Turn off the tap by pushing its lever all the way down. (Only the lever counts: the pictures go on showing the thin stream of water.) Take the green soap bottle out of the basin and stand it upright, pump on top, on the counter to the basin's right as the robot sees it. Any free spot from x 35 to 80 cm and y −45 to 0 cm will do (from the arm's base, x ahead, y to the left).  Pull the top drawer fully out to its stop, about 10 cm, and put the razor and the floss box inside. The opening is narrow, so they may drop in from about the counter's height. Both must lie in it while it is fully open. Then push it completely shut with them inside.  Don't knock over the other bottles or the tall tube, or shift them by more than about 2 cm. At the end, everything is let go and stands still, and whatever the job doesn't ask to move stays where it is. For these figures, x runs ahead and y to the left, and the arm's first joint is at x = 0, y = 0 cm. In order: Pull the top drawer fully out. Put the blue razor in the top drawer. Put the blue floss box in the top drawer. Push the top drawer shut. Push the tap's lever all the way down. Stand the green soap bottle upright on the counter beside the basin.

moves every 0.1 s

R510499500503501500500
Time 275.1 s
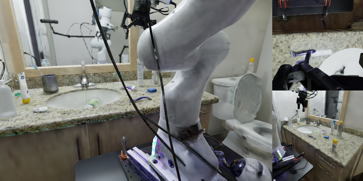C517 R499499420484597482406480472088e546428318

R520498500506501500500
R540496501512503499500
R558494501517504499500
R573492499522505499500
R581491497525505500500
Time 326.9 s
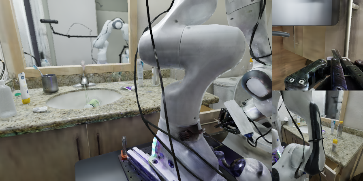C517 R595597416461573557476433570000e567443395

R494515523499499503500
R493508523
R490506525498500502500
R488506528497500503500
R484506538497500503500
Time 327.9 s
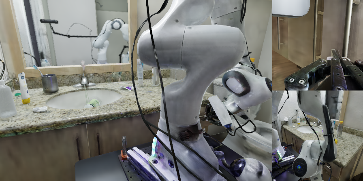C517 R589599439460572557474431568000e562446402

R486503529497501503500
R489503523497502503500
R490503520497502503500
R490503519497502503500
R490503520497502503500
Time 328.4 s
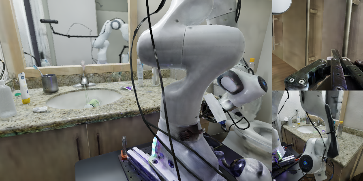C517 R587599444460572557474431568000e560446403

R489503522497502503500
R490503519497501503500
R491502517497501503500
R491502517498501503500
R491502517498501503500
R491502517498501503500
R491502517498501503500
R491502517498501503500
R491502517498501503500
R494502507498501503500
R498501497498501503500
R501494486498501503500
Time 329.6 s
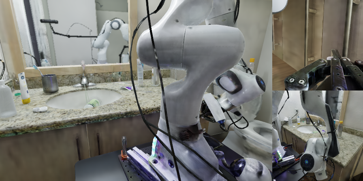C517 R587599445461572557474432569000e559445403

R505486476498501503500
R502471473498499502500
R496456474499497501500
R481439488500490496500
R468426501501484492500
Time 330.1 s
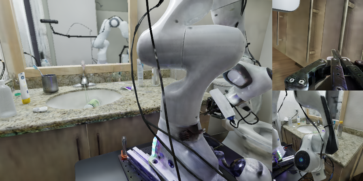C517 R590589439461574555467433566000e557438394

R455423514500480488500
R445423522500478485500
R435431528500479485500
R430440530500480485500
R426452533500482486500
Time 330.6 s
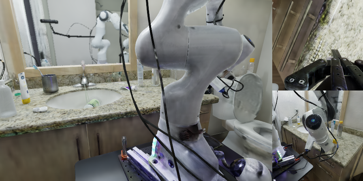C517 R572563451461579546438440550000e542423371

R426460534500483486500
R427468536500484487500
R428473537499485487500
R429478538499486487500
R430480540499487487500
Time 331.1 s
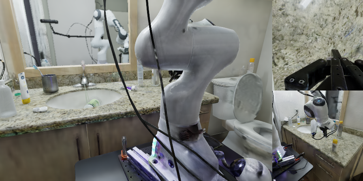C517 R545550466464584540419450532000e534420361

R429479540499487488500
R427477539500488488500
R425474534500488488500
R423473528500488488500
R421470520501488489500
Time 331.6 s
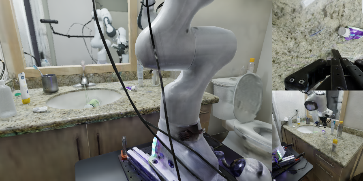C517 R517540479470589535408463514000e529420360

R420468514501489489500
R419465507501489490500
R419464501501490490500
R419463494501490491500
R420463488499490491500
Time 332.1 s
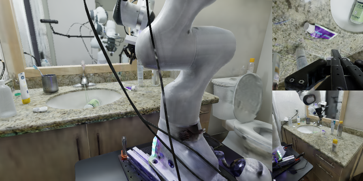C517 R488526481476591535403475497000e525420356

R421462483499490491500
R423461480498491491500
R424461477498491491500
R424461475498491491500
R425461473499492491500
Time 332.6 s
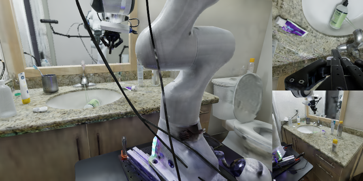C517 R459510474480592533403486482000e523420351

R426462472499492491500
R429463471499493491500
R430464472499493491500
R438469476499494492500
R444474481499495493500
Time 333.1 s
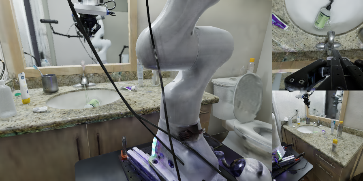C517 R434495462485593533405495469000e520420350

R457484489498497494500
R467490494498499495500
R478498499497501497500
R485502501498502498500
R490504502498502498500
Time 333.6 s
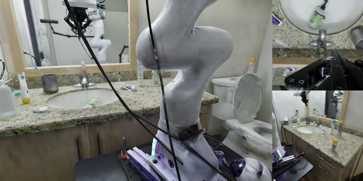C517 R426490460486594532406498466000e518420353

R492505500498502498500
R493504499498502498500
R493504499498502498500
R493503499499502498500
R494502500
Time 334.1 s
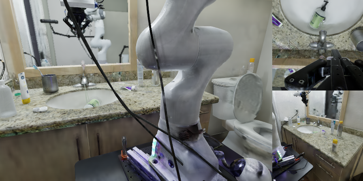C517 R425491459488594531406499467000e517420355

R497501500
hold
hold
hold
hold
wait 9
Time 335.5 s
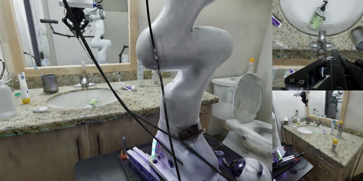C517 R424491460489594531405499468000e517420357

hold
R502501500
R501502500
R501502500
R498507510
R495512519
R488523539
R480533557
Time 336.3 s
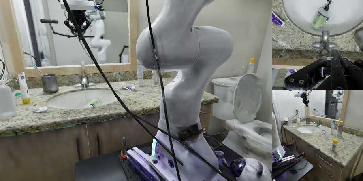C517 R425494463492594532405503468000e516421361

R470540574500500503500
R464546584499500504500
R460548589499500505500
R458549590499500505500
R456548589500500505500
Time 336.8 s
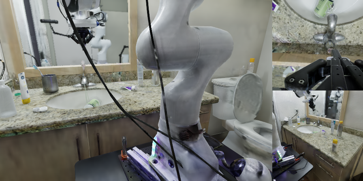C517 R420509490492594532405503468000e509430385

R455547587500500505500
R457545576500500504500
R461544567500500503500
R469542549
R476539534
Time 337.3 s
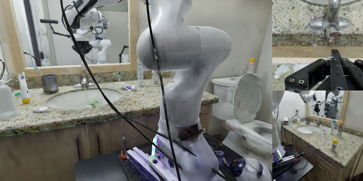C517 R411525512489594532405500469000e500447405

R485532515
R491525503
R495517494
R498513488502498501500
R502514483
